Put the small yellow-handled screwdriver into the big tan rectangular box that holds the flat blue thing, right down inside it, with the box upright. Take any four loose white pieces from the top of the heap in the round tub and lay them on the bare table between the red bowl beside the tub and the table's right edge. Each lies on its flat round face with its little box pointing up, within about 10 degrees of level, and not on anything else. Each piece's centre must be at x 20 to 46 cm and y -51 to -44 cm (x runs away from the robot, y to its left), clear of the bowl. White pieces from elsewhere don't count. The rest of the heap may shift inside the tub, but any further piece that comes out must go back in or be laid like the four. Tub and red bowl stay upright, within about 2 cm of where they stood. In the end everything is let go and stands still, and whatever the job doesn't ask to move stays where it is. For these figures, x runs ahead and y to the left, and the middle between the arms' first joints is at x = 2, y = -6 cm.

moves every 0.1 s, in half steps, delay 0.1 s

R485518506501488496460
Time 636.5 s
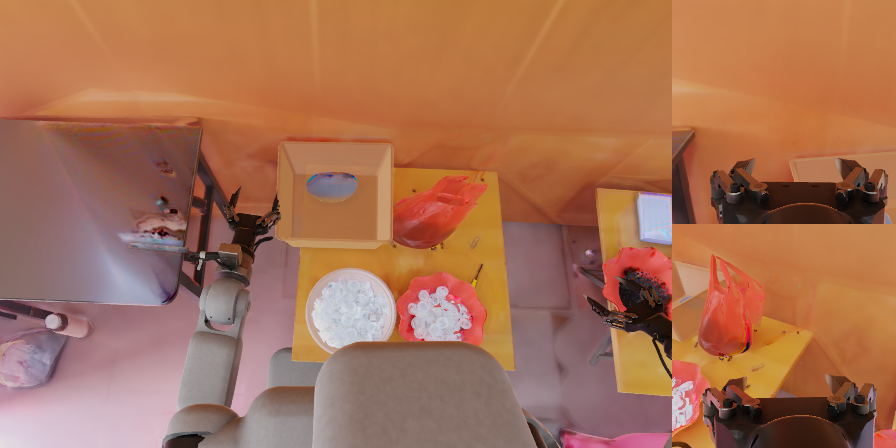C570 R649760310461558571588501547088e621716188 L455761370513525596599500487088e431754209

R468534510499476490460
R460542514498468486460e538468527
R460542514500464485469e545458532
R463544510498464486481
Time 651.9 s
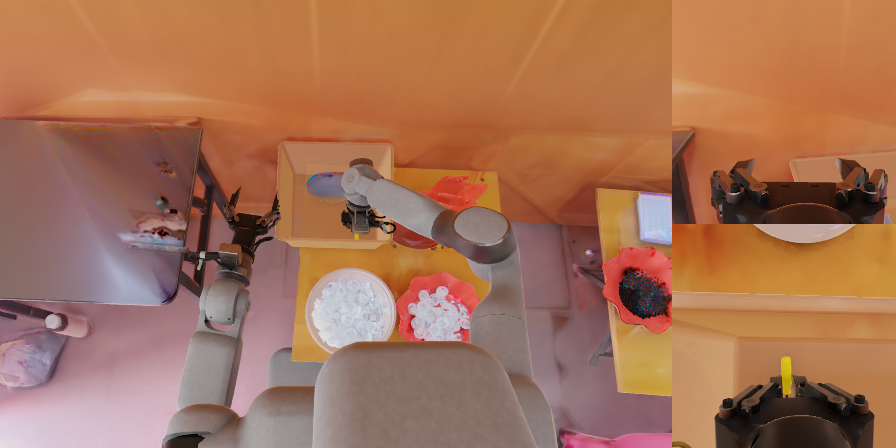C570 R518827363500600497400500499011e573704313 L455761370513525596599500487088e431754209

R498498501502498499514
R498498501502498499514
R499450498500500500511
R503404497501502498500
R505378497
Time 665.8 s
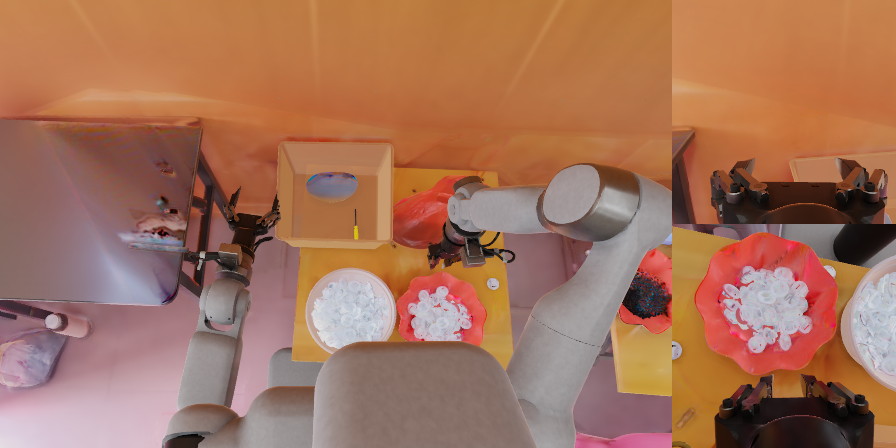C570 R561787325492599489401491485029e587631304 L455761370513525596599500487088e431754209

R445496473508494506500
R445502471508494506500e514504496
R446508475510494506500e517514502
R443514473508496506500
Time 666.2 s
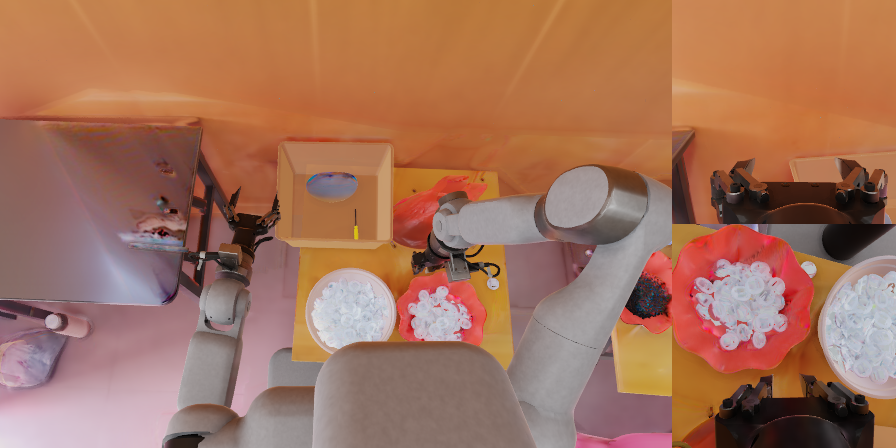C570 R551788321489599497402488481029e587631304 L455761370513525596599500487088e431754209

R444516475508496506500
R446516477507494504500
R446518475505494505500e505530513
R444518477505494505500e510536514
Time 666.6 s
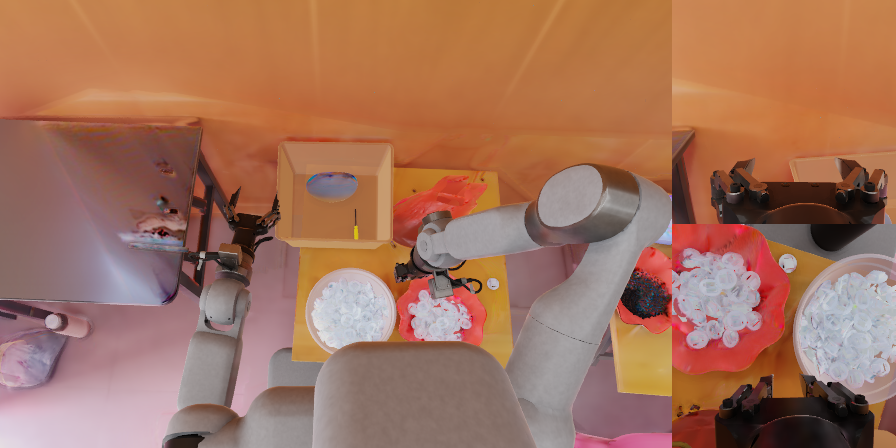C570 R541792318486599501403487478029e587634306 L455761370513525596599500487088e431754209

R446520481508496506500
R446520481508496506500
R447520479505496505500
R446520481505496503500e497544519
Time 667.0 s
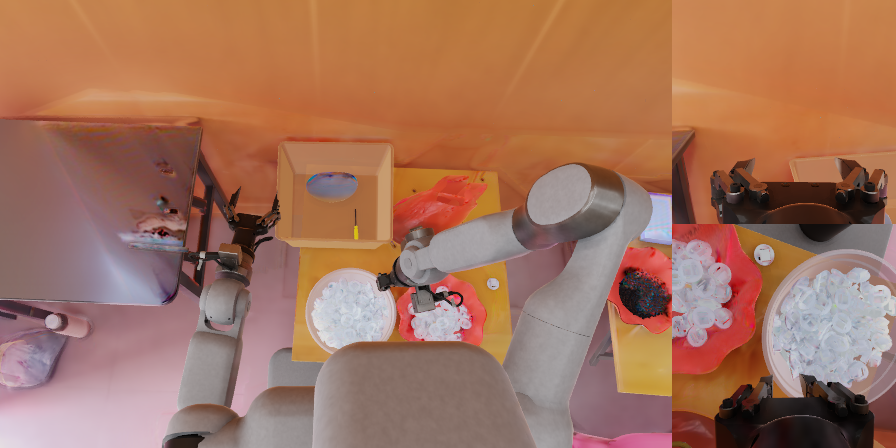C570 R530796315482598507405484475029e586642310 L455761370513525596599500487088e431754209

R446522483505496503500e501550518
R448522483505496505500
R470514489
R475512490e502530508
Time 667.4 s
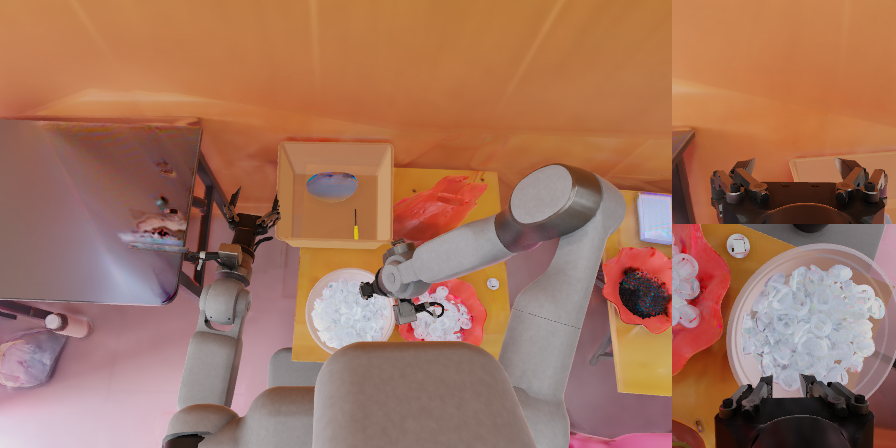C570 R521800312480597510405483472029e584651313 L455761370513525596599500487088e431754209

R474514496e506536507
R472514495
R479510499
R483510498
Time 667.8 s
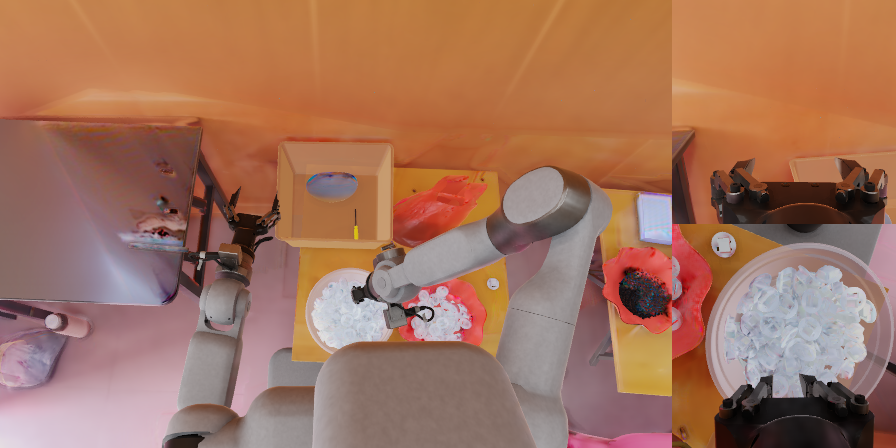C570 R516803311479597510406483472029e584656315 L455761370513525596599500487088e431754209

R487510499e513528503
R490510501e521532501
R492510500
R492510500
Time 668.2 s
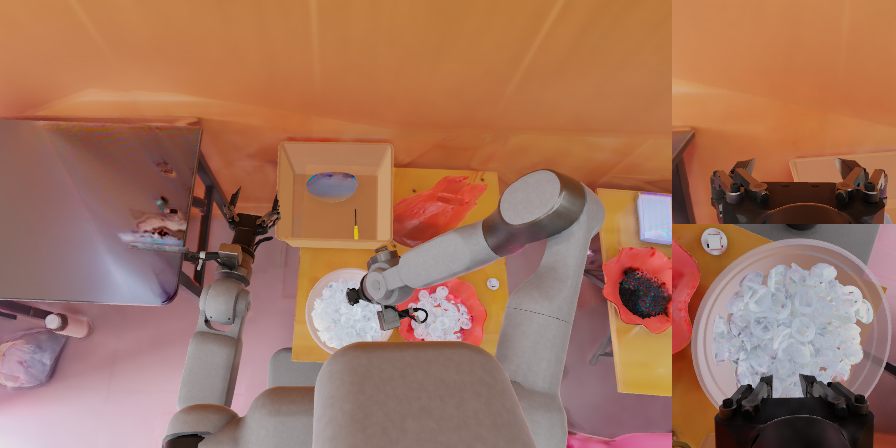C570 R514805310479597509406483472029e584660315 L455761370513525596599500487088e431754209

R494508502
R495502503e508514500
R499500502e512510497
hold
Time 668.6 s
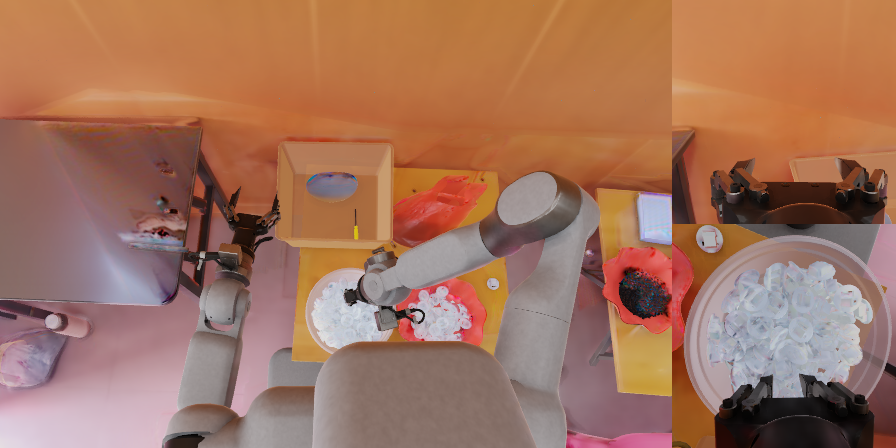C570 R513806310479597510406483472029e584662316 L455761370513525596599500487088e431754209

hold
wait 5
R497512505
R495524505499498498500
R495528503
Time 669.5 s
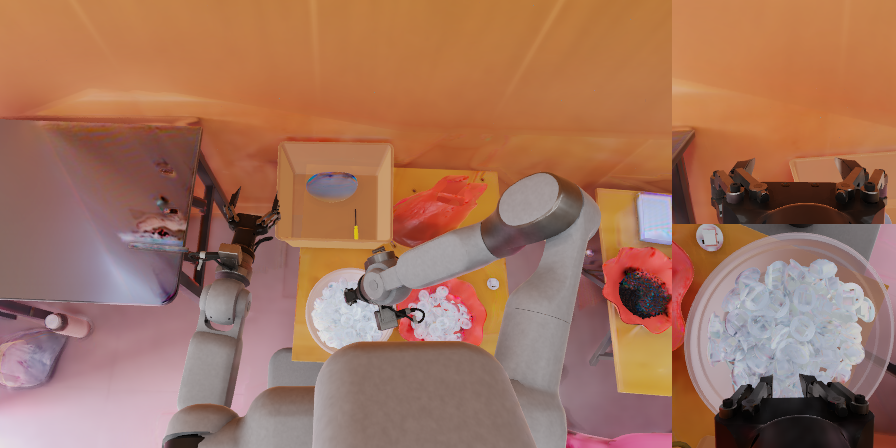C570 R513808311480598510405484472029e585665316 L455761370513525596599500487088e431754209

R494520502499496498500e504530501
R496516501e514532498
R496516501
R496516501
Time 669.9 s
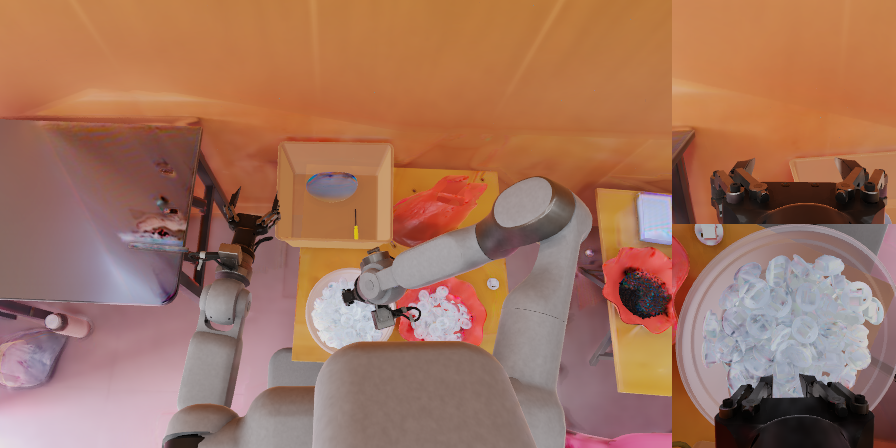C570 R512812311481598509406484470029e584669316 L455761370513525596599500487088e431754209

R496514501
R494514502
R496512501e512524497
R496506499e514520496
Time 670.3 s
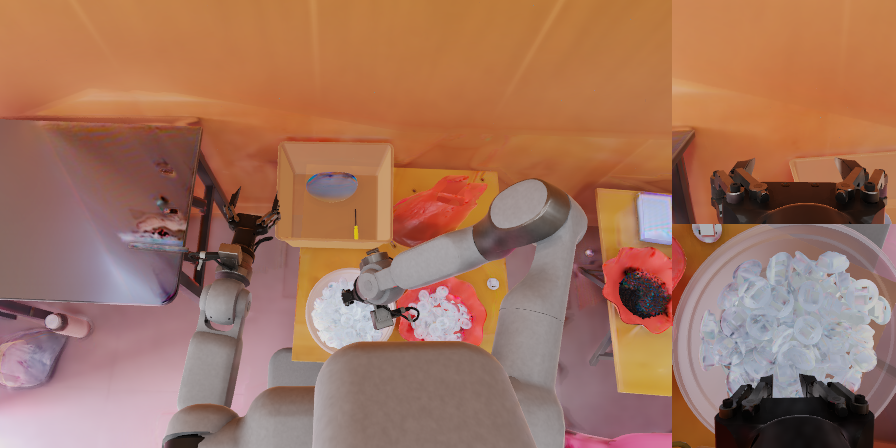C570 R512814312481598509406484470029e584672316 L455761370513525596599500487088e431754209

R499502498
hold
hold
hold
R500502500500500500483
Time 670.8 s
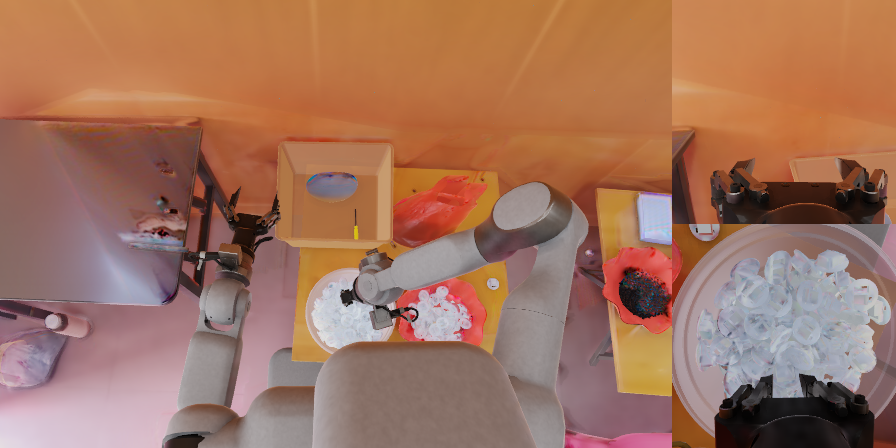C570 R512815312481598509406484470029e586674316 L455761370513525596599500487088e431754209

R500502500500500500483
R500500500500500500488
R500500500500500500494
R500500500500500500494
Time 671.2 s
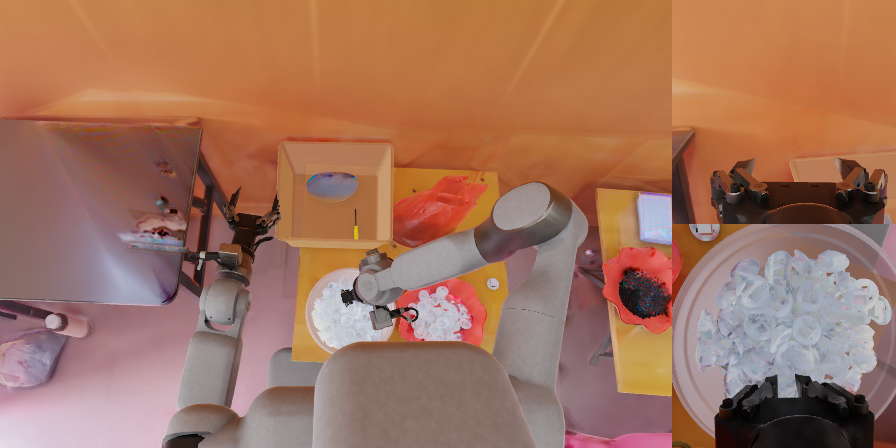C570 R512815312481598509406484470019e587672315 L455761370513525596599500487088e431754209

R500500500500500500494
R503484510500500500504
R505470517
R529442524498502501500
R555426521
R581426516495502497500e591440454
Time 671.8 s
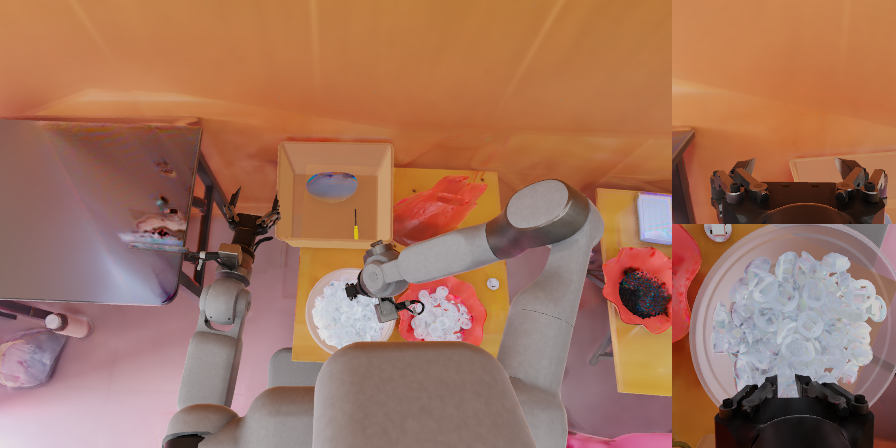C570 R520803316482598507406484471019e595665311 L455761370513525596599500487088e431754209

R592436503491502496500e595452444
R554462502
R514486505
R498500494
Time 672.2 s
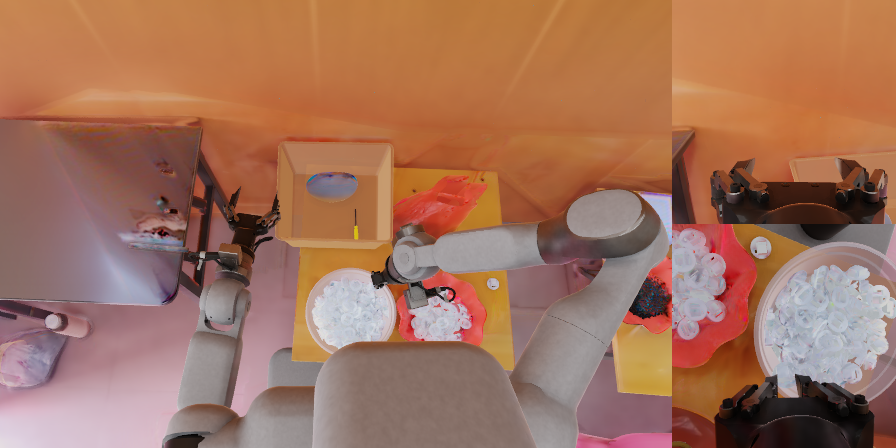C570 R529797317483598505405485473019e605658305 L455761370513525596599500487088e431754209

hold
hold
R522490496498498499500
R543480499497500497500
R574458506495502497500
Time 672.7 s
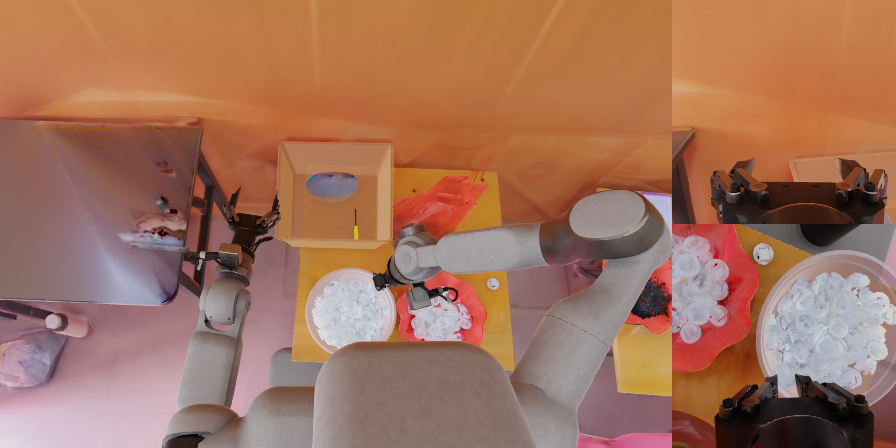C570 R533795316484599503405485472019e609656302 L455761370513525596599500487088e431754209

R590442504493502496500
R579452509493504496500e564476436
R559468503493502498500e546490453
R555482504493502498500
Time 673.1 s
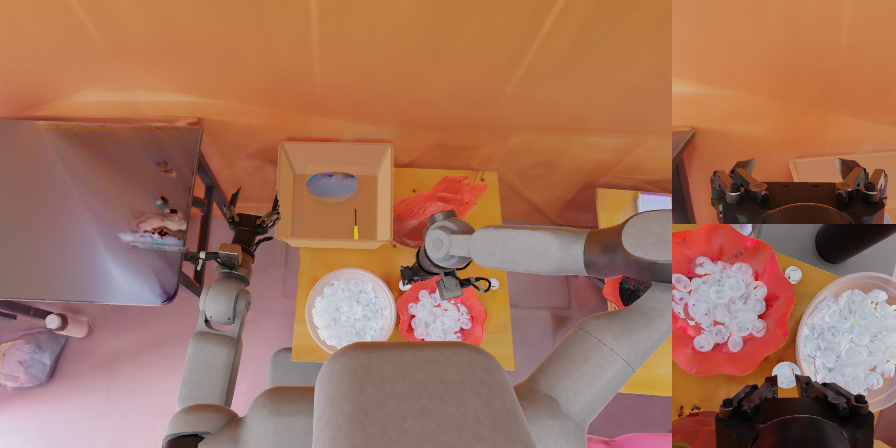C570 R549786316486599497405486474019e619650292 L455761370513525596599500487088e431754209

R558488510493502496500
R560498509493502496500
R560504509493502496500
R559512505492504494500
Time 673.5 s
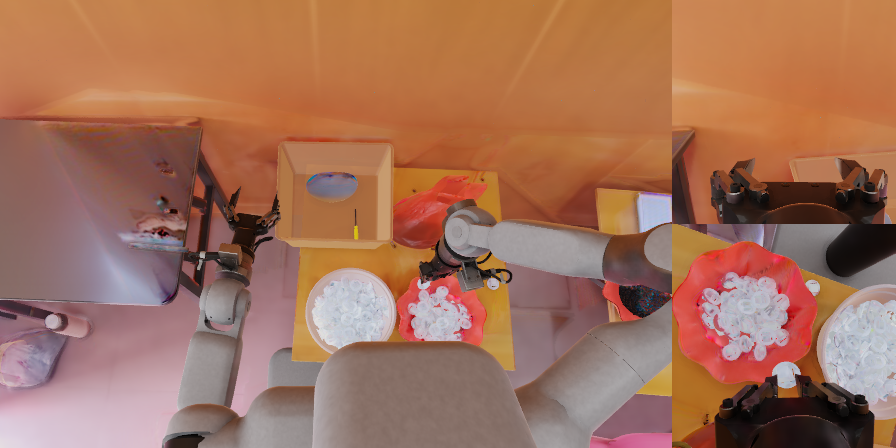C570 R560785316489599491404487475019e622649288 L455761370513525596599500487088e431754209

R558516508492504494500e493488504
R555520506491502496500e485486512
R560522509490502494500
R560524507492504494500
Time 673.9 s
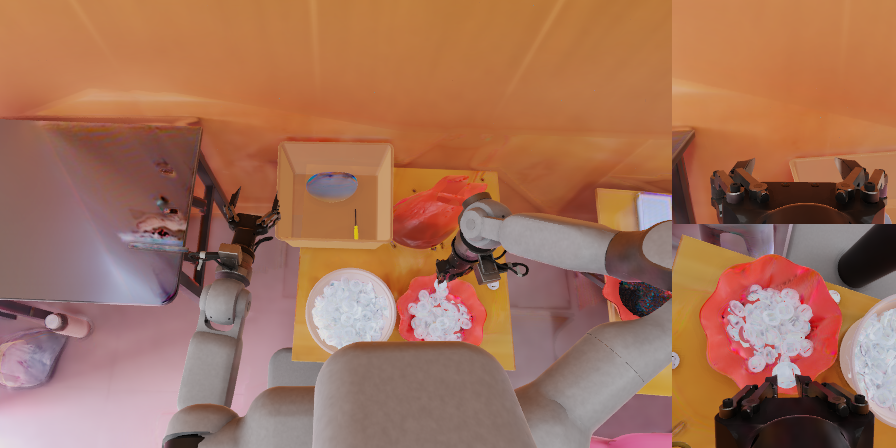C570 R571789317492598484403488477019e621648289 L455761370513525596599500487088e431754209

R557526506490502494500
R556524502490502494500e474494525
R559524505492504494500e468490529
R562520507492502492500
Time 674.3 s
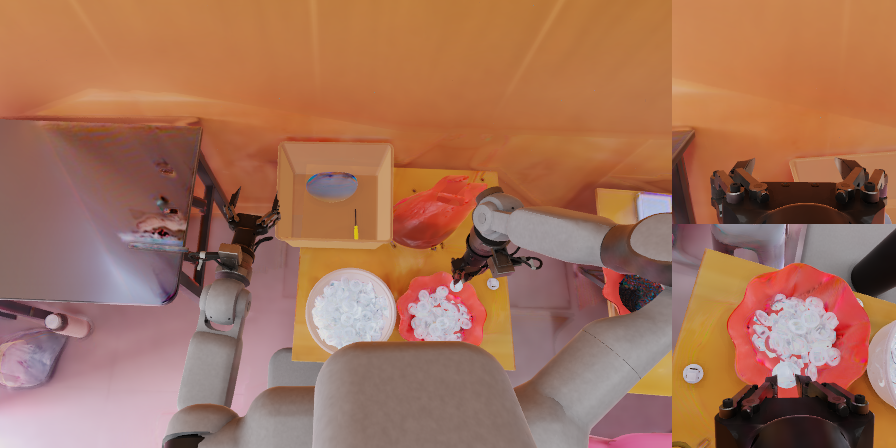C570 R582794317495597478403490479019e618649292 L455761370513525596599500487088e431754209

R562518507490502494500
R559520503490502494500e448490540
R564520506492502492500e447494541
R563524504492502494500
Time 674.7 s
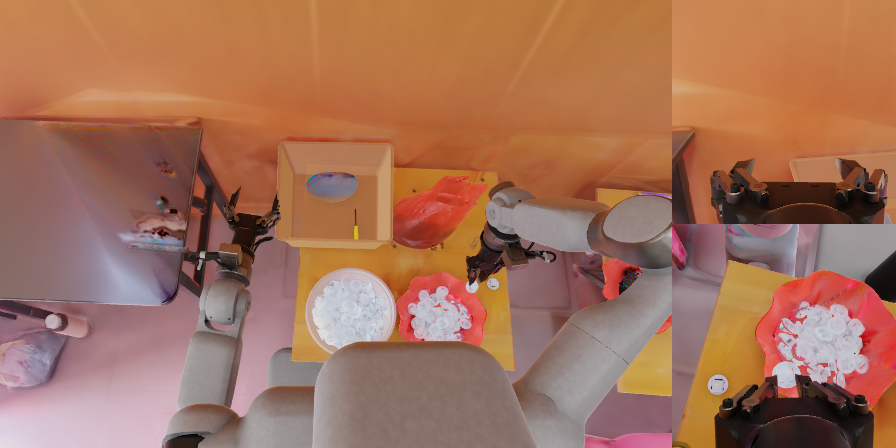C570 R593797317498596471402492481019e611648298 L455761370513525596599500487088e431754209

R561526503492502494500
R556530500492502494500e463524532
R552534501492500494500e463530534
R551538497493500496500
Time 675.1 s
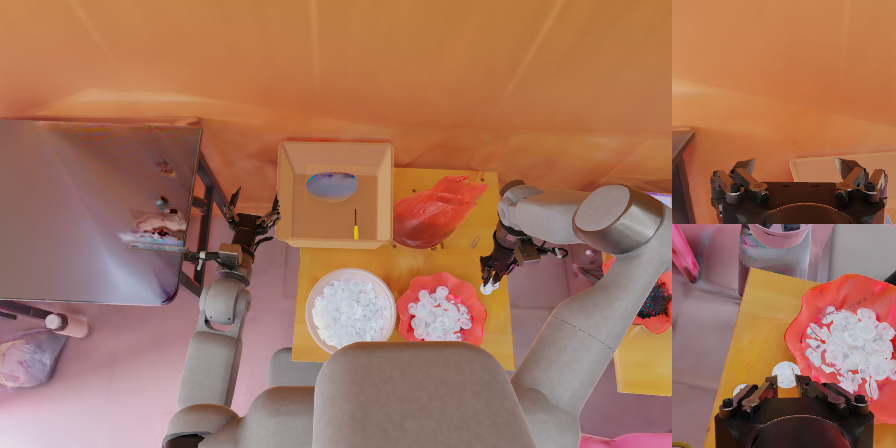C570 R605804317500593464402494482019e604654305 L455761370513525596599500487088e431754209

R548542494493502496500
R540546494495502495500e468546527
R535550493495500495500e462550528
R526550495
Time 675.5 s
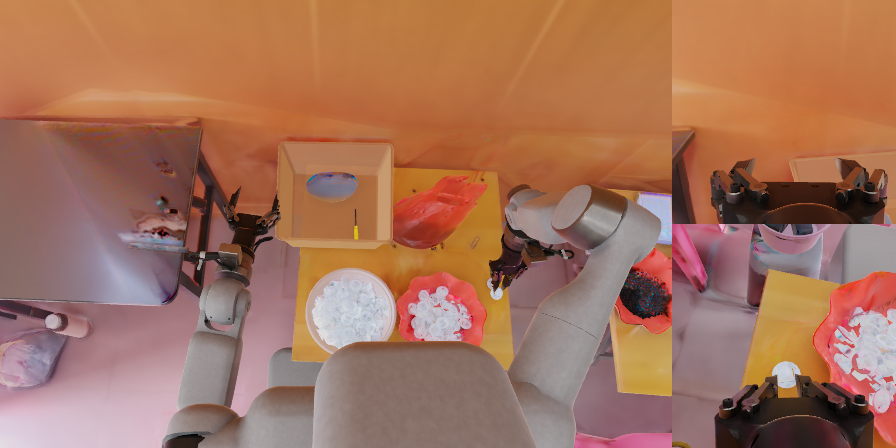C570 R611812315502592461402495483019e601662308 L455761370513525596599500487088e431754209

R522546496
R514534498
R505528503e480528511
R501526504e478526512
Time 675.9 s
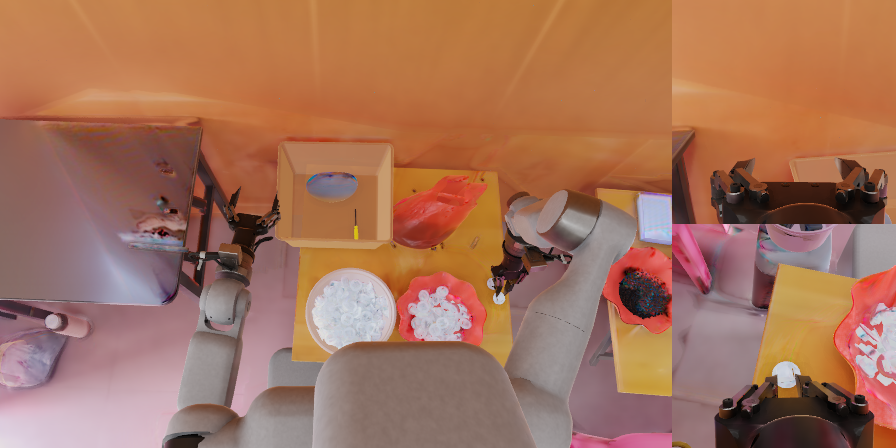C570 R614820314502592460401495484019e598669311 L455761370513525596599500487088e431754209

R504522501
R504518501
R501516502
R499516502
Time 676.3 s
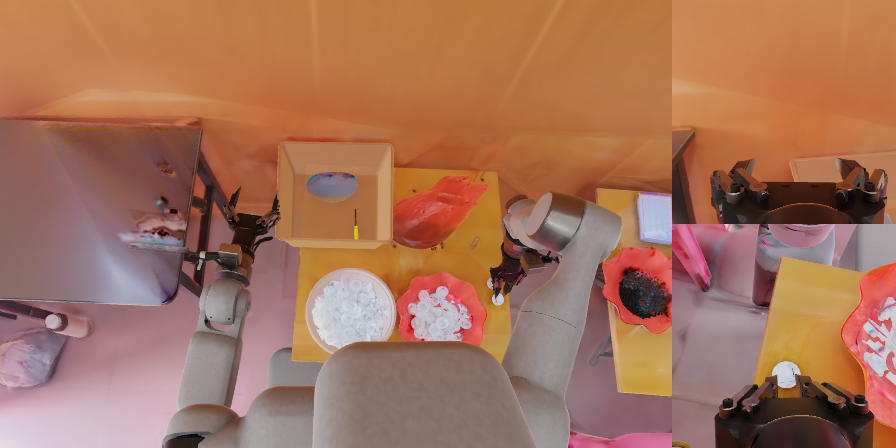C570 R615824314503592460401496483019e596673312 L455761370513525596599500487088e431754209

R497514503
R495512505
R493512506
R493508506e487508505
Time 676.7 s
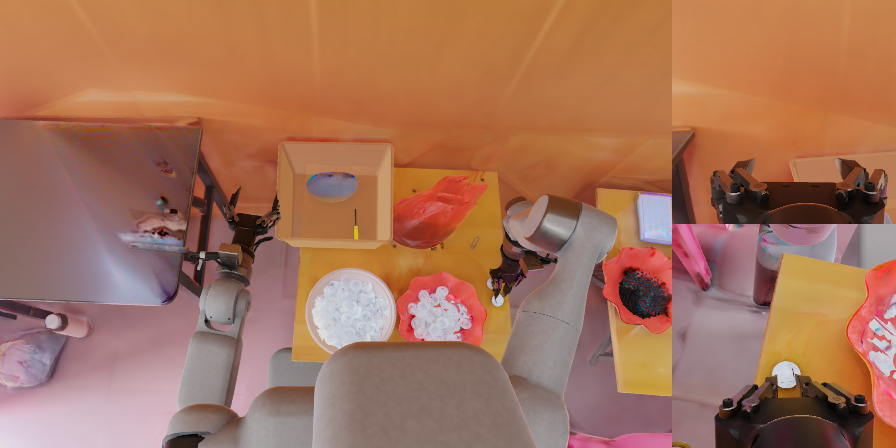C570 R615826314503592460401496483019e596675312 L455761370513525596599500487088e431754209

R495504503e489504505
hold
hold
hold
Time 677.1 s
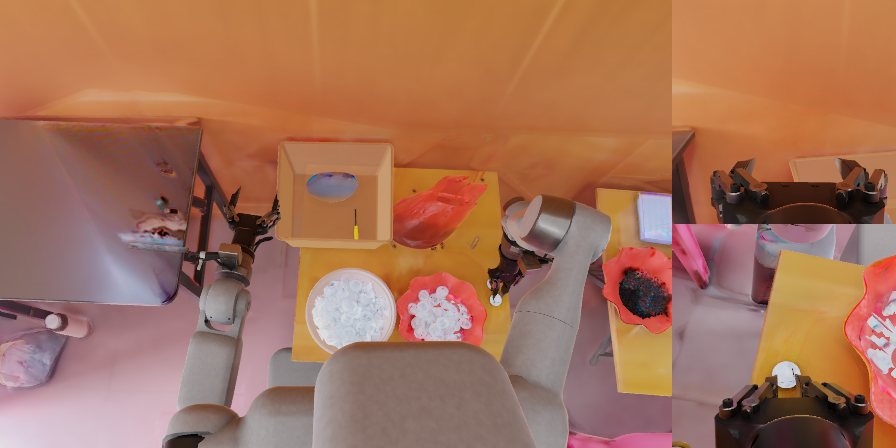C570 R614826314503592460401496483019e595676312 L455761370513525596599500487088e431754209

hold
R501500502500500500514
R501498502500500500510
R492452508500502500507
R483408515
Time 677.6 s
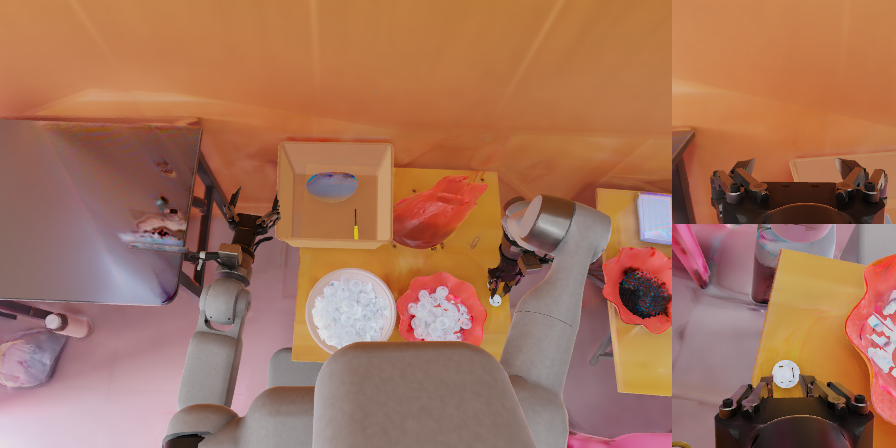C570 R614824314502591459401496484029e594671312 L455761370513525596599500487088e431754209

R455394518506506500500
R431408504507510502500
R406420487505512505500
R404428488505512505500
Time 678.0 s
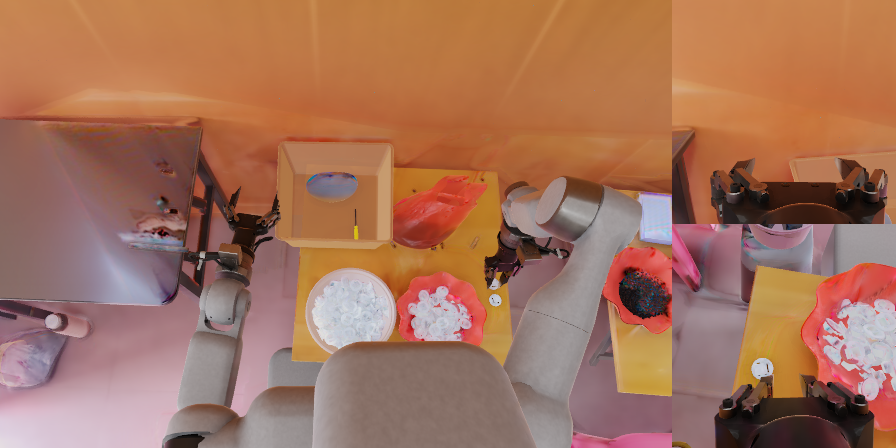C570 R599803317498594465400495492029e593650309 L455761370513525596599500487088e431754209

R401432484508514506500e495416472
R400434482510516506500e500418467
R400438482510518508500
R408444480510516508500
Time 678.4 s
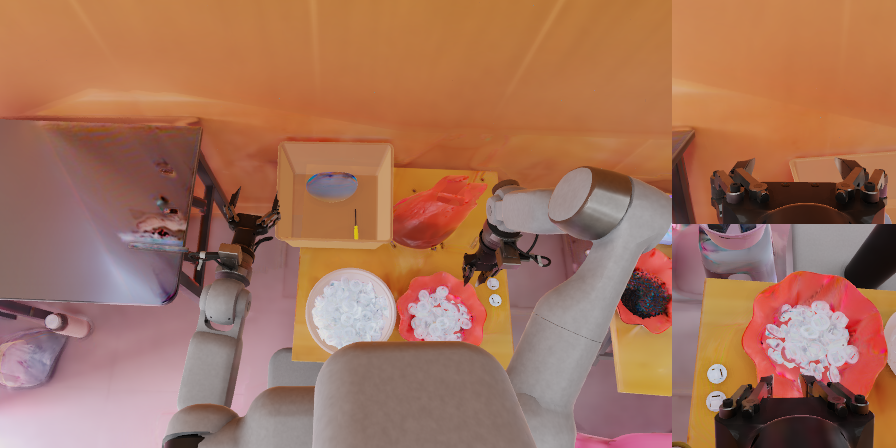C570 R583792315491596472400492503029e592637305 L455761370513525596599500487088e431754209

R425460482512516505500
R436474484510516506500e520468472
R440490483509516504500e531486477
R437498487510516506500
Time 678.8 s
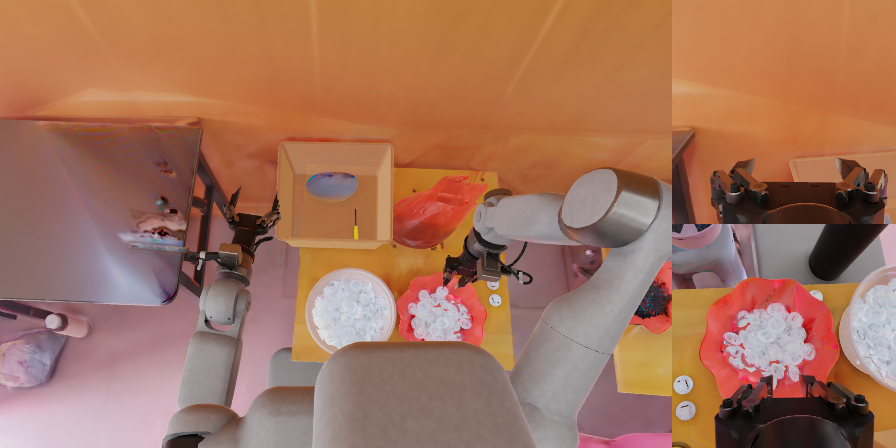C570 R568787313485597483402488516029e592629300 L455761370513525596599500487088e431754209

R436502484510516508500
R441508486510518506500
R440512485508516506500
R440516485510516506500e523522502
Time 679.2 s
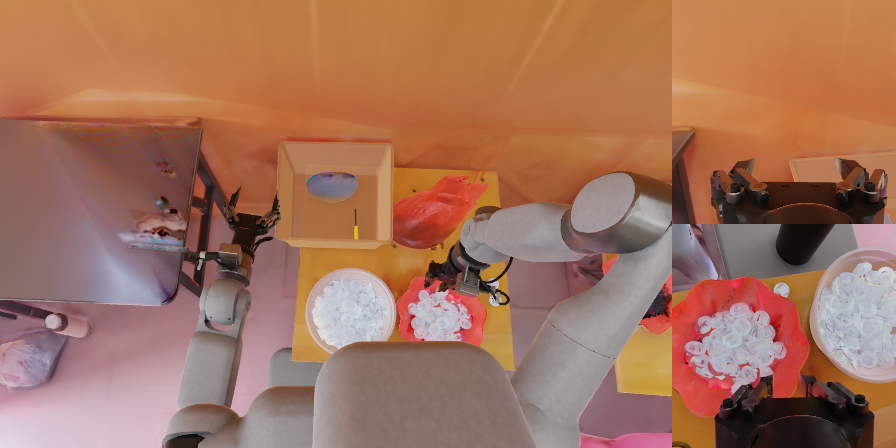C570 R557788312480598492405483526029e595630299 L455761370513525596599500487088e431754209

R442518482510516506500e526530504
R439518481508516506500
R442520484508514506500
R442522484508514506500
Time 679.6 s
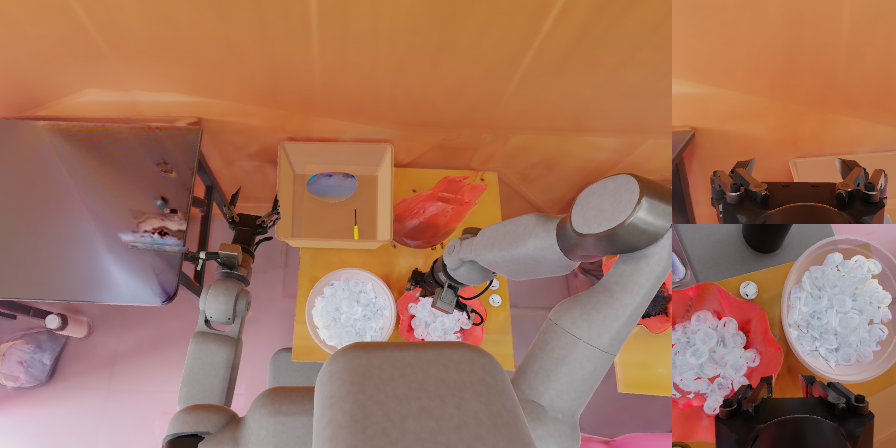C570 R545793310476597504410477537029e596636302 L455761370513525596599500487088e431754209

R442524484506514507500
R440524485505512505500
R443524486507512504500e504556522
R441524486507510504500e506560521
